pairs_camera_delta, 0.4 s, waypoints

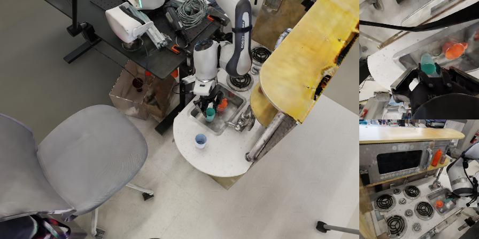R 139 -33 1064, 15 69 71, 90 -39 19, 49. Camera 934, 0 -45 -89

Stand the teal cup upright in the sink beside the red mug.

position x=+1 y=+13 z=+8 rotation rx=-1.3 ry=-0.4 rz=-0.3 grip=-40
